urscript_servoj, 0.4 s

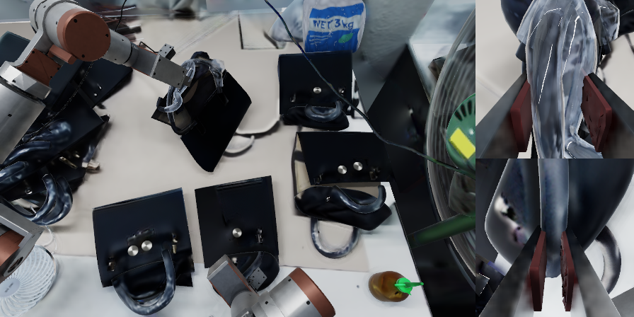R joints 119 -100 -124 -105 6 118 87, 320 -56 62, 26 12 -96, -70 -66 -27, 8. L joints -150 -102 124 -49 -32 73 -2, 770 90 225, 37 -42 -83, -57 -81 15, 26. Camera 292 -86 730, 45 6 -89, 3 -100 -5
servoj([2.0706, -1.7508, -2.1682, -1.8280, 0.0963, 2.0583, 1.5168]) # right
rq_move(230) # right
servoj([-2.6238, -1.7848, 2.1587, -0.8578, -0.5582, 1.2692, -0.0331]) # left
rq_move(175) # left

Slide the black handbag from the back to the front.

servoj([2.0725, -1.7508, -2.1682, -1.8265, 0.0978, 2.0615, 1.5137]) # right
rq_move(134) # right
servoj([-2.6229, -1.7846, 2.1603, -0.8617, -0.5567, 1.2689, -0.0432]) # left
rq_move(140) # left
